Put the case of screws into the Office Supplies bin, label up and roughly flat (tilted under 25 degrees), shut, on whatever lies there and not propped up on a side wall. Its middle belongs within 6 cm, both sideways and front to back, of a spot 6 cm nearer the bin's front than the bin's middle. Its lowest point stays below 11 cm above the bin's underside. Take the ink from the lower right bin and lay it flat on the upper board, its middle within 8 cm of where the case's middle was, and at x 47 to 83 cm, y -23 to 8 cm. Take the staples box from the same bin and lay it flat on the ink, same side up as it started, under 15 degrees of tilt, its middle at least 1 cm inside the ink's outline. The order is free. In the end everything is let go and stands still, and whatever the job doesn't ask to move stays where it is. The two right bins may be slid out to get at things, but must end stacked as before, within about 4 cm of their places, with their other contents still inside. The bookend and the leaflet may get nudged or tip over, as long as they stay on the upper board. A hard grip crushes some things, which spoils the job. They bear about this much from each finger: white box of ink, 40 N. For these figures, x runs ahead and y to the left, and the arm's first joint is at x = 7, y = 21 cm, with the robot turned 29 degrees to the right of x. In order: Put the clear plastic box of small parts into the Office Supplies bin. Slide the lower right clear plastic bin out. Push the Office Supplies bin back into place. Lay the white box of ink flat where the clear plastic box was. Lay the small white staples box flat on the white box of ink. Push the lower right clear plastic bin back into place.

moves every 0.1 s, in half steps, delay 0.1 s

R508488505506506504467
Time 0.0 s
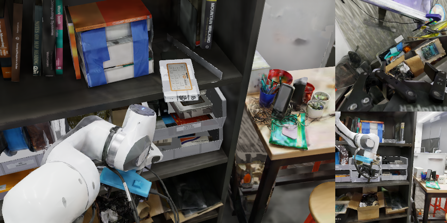C543 R467732397477596482405482525089e444631301

R513474509511512509467
R525456514521520513469
R531440518529524518480
R539428521535528520489
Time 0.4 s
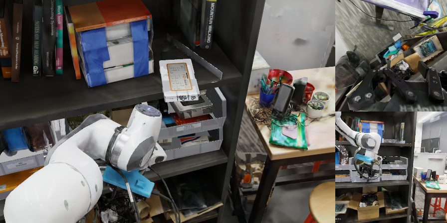C543 R469730398473596487407478530061e444631299

R541420521539530523500
R541418521541532525500
R539418523541532525500
R539418523541532525500
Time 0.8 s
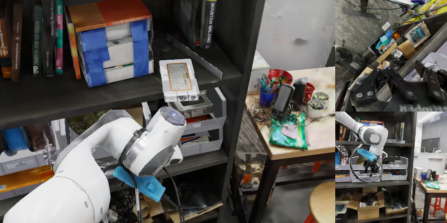C543 R476718402461591511417460540055e444632292

R541418523539532523500
R541418523539534523500
R543418523539534523500
R541418523541534523500
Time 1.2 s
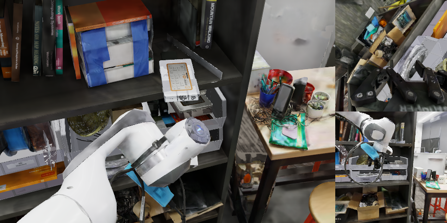C543 R482708405455584531429446544055e443634287

R543420523541532523500
R541420521541532523500
R541422519539534523500
R541424519539534523500
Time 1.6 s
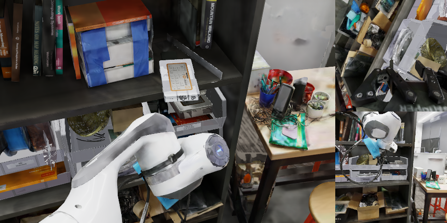C543 R490695410453569555445428543055e442636282

R541426517539534523500
R539426515539534523500
R539428513539534523500
R537428512539534525500
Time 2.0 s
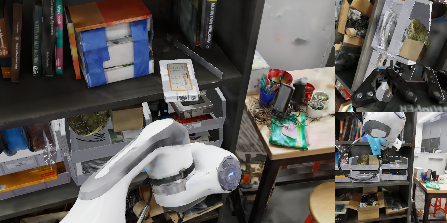C543 R496684413456554572459417538055e442637279

R537428512539534525500
R537428512539534523500
R537428512539534523500
R535428512539532523500
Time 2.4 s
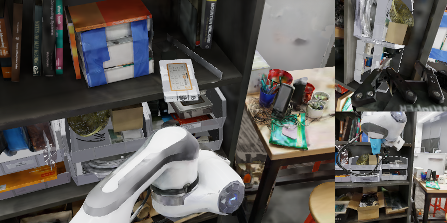C543 R503673416465535587476407528055e441639276

R535428512539532523500
R535432510537532522500
R534436508535530522500
R528446506529526518500
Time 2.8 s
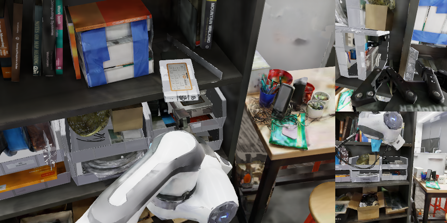C543 R510661420478515596491401513055e442640273

R524454504525522516500
R512472499517514509500
R504484496512508505500
R500492494506506502500
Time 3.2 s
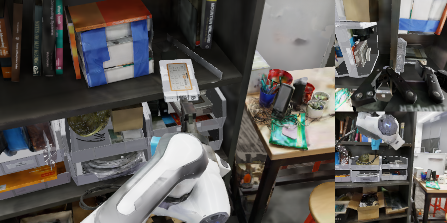C543 R513655421487503599499400503055e443641271

R498496494504504500500
R496498494
R496498496
R494500496
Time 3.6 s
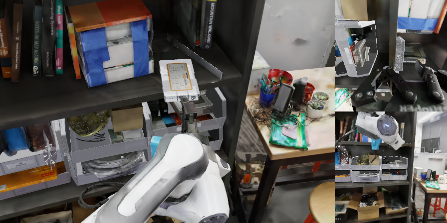C543 R514654421488501599500400501055e443641271

R494502496
R496502496
hold
hold
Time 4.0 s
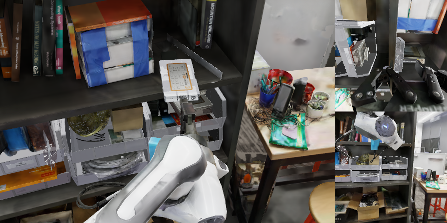C543 R513654420489500599499400500055e443642270

hold
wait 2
R500502524
R497504546
R496508566
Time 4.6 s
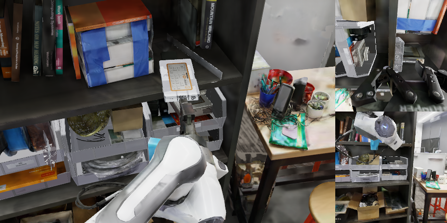C543 R513654421489500599500400500055e443642270

R497510576
R503506576
R508502565
R510498557
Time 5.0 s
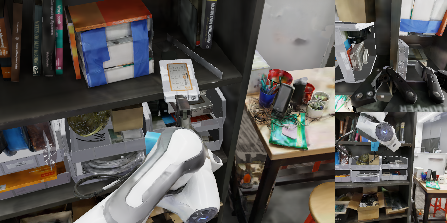C543 R510656428488499599500400499055e447639274

R511496549
R509494543
R510494539
R508494537
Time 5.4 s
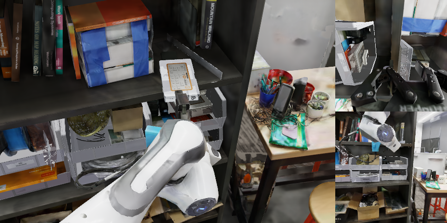C543 R510657433488500599500400500055e449637278

R508496537
R508496537
R508496533
R508496527
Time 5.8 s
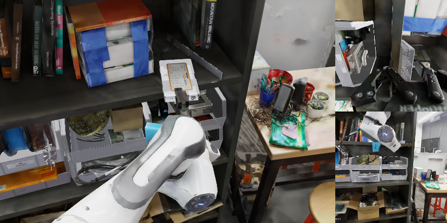C543 R510657436488500599500400500055e449636280

R509494521
R509494519
R509492517
R507494516
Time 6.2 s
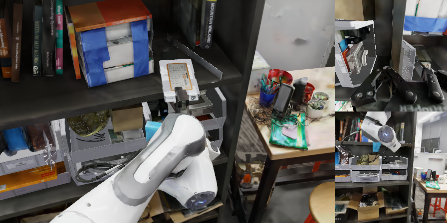C543 R510657437488500599500400500055e450635282

R507496514
R505498512
R504500506
hold
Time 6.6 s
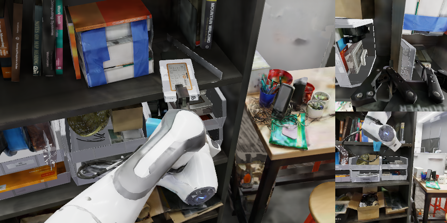C543 R511656439489500599499400500055e450635284

hold
R500498494
R500498494
R500498494502500502460
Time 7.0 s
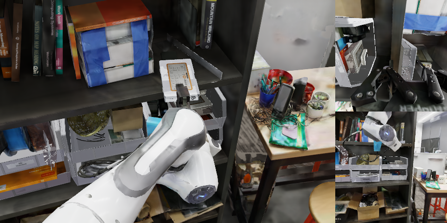C543 R511656440489501599499400501055e450635284

R498498496502498502460
R496498496500498502460
R496500496500498502460
R496500496500498502468
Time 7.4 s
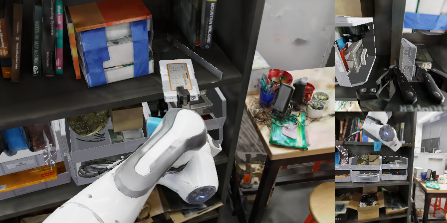C543 R512656439489500599499400500029e450635284

R496504498500498500475
R494502498500498500475
R494502498500498500475
R494502498
R494502498
R494502498
R494502498
R497486488
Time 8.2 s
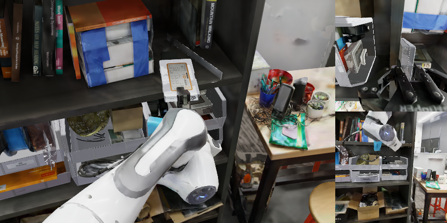C543 R512656439489500599500400500026e450635284

R501470478
R509468450500496500490
R519468425502494500490
R519472427504494500490
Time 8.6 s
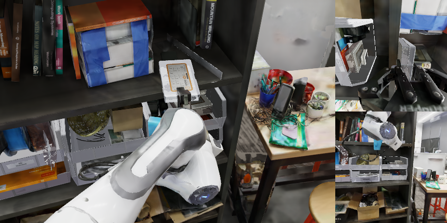C543 R512654437488502599500400502025e449635282

R523478415504494500490
R522482411504492500490
R524484403504490500490
R519484425504494500490
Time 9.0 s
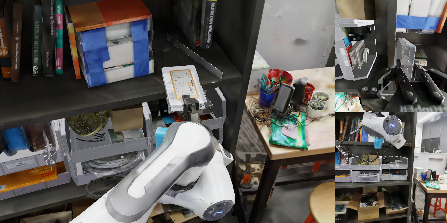C543 R515653425484502599500400502025e446638276

R521482423504494500490
R521484419504494500490
R526484409504492500490
R525484427504494500490
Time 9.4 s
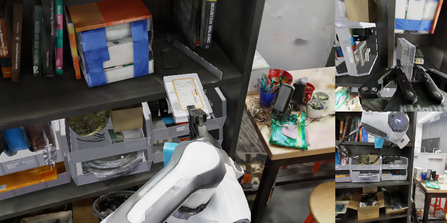C543 R518653414480502598500400502025e443641271

R529500430504494500490
R532518434502494500490
R536532436500494500490
R537550458498496500490
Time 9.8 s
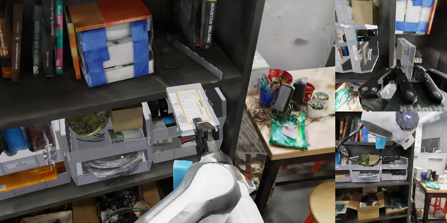C543 R522655403477502597500400502025e442643268

R535564484498498498490
R532578506496500496490
R527562516496500494490
R529566522496500494490
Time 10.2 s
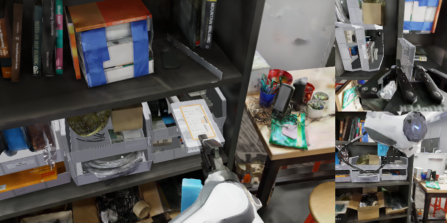C543 R525665399475504597502400504025e444643268

R531568524499500492490
R537576524499500492490
R533558520500502494490
R530556532500502494490
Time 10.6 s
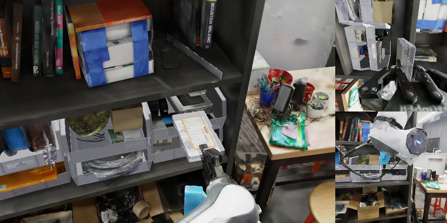C543 R527678402474509596500400509025e449640273

R529554544500502494490
R531560554500504494490
R529546546500504494490
R526536562500504494490
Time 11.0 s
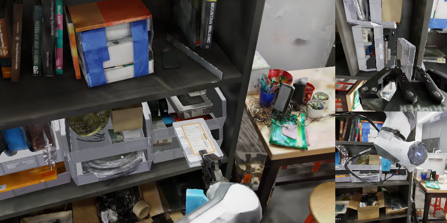C543 R527686406473511596500401511025e453638277

R523524576501506492490
R520518591501506492490
R525510578501508492490
R523502584501508492490
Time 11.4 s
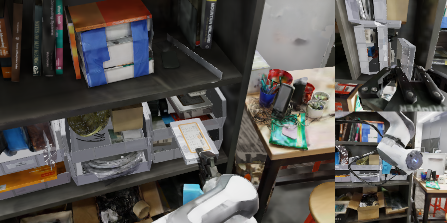C543 R525692415472512595500401512025e458635284

R520496591501508490490
R513490603501508490490
R515490585499506490490
R512494591499506490490
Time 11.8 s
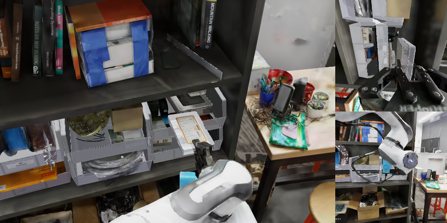C543 R523694425473512595500401513025e461633291

R514494595499506490490
R513492605499508490490
R514492589499508490490
R512494595499506490490
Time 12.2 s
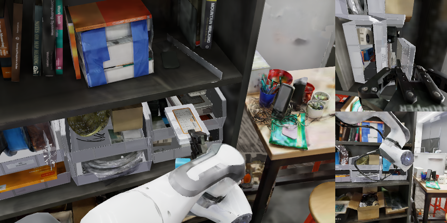C543 R520694436472514595500401514025e462632299

R510494599499506490490
R509494609499508490490
R512494591501508490490
R508494597499506490490
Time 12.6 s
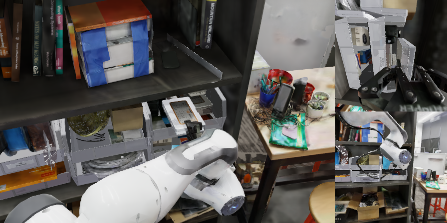C543 R517695449473515595500401516025e463631310

R508494597499506490490
R508492599501506490490
R511490581501506490490
R511498575501506490490
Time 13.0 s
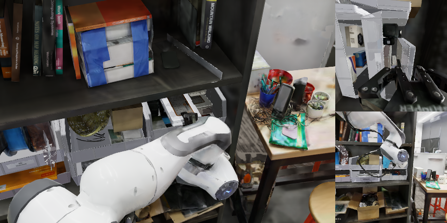C543 R515696459472517595499401517025e462631318

R514502567501508492490
R514500557501508492490
R515504549503508492490
R516508539503506492490
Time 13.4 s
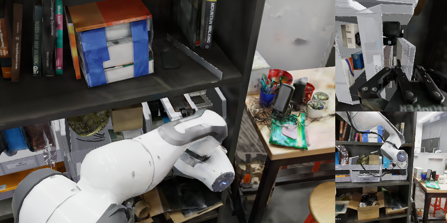C543 R515698463473518595499402518025e462632324

R516508533503506490490
R514502529505506490490
R512502525505504490490
R511506523503504490490
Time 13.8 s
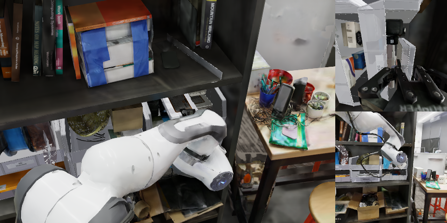C543 R515700465474518595499402518025e461632327

R511512523503502490490
R511518521503502490490
R511518521503502490490
R511516519501502490490
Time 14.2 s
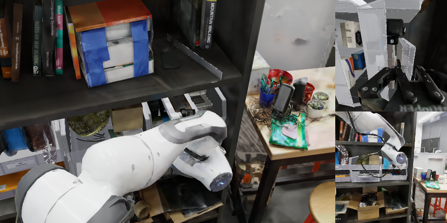C543 R515701466474517595500401517025e461632328

R513516517501502490490
R513514517501504490490
R513514517501504490490
R513514517499502490490
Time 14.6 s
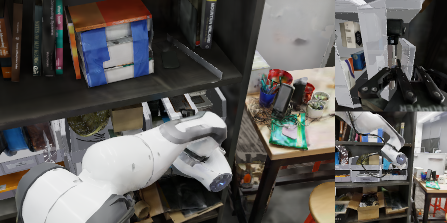C543 R515701466474516595500401517025e461632329

R511514515499502490490
R509514513499502492490
R505514508
R504514504
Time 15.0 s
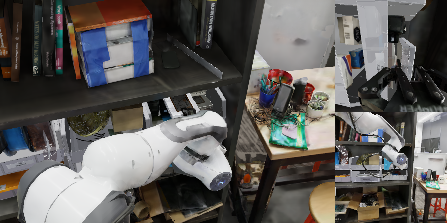C543 R516701468475516596496401515026e461633330

R502514500
R502514498
R500514496
R500514496
R500514496496502500524
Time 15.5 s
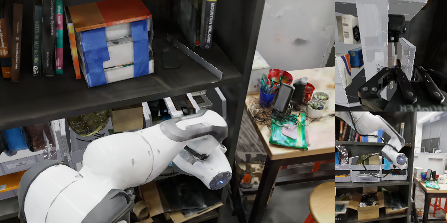C543 R516701469475516596496401515025e461633331

R500514496496502500524
R500514496496502500524
R496500498498500502516
R496504494498500502507
